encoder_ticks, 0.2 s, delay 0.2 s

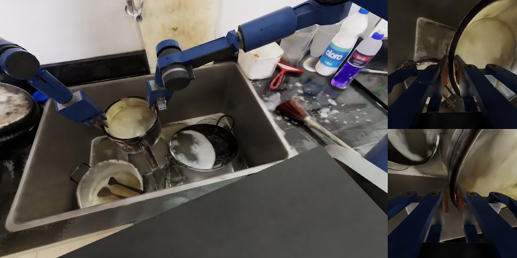R joints -1 70 -83 -108 -59 85, 543 -67 -46, 35 17 -92, -3 99 17, 9. L joints 0 60 -70 83 -62 121, 534 141 -42, 18 -15 -97, 7 -98 17, 10. Torso joints 20. Base. Head -21 55. Camera 17 -23 513, 54 -21 -81, -38 -92 -1
2031,2839,1100,820,1376,3015,9,2052,2727,1250,2994,1339,3426,10,20,0,0,2048,1809,2674

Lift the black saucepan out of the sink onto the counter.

2053,2805,1060,838,1365,3017,0,2026,2729,1241,2986,1320,3408,0,20,0,0,2048,1810,2674
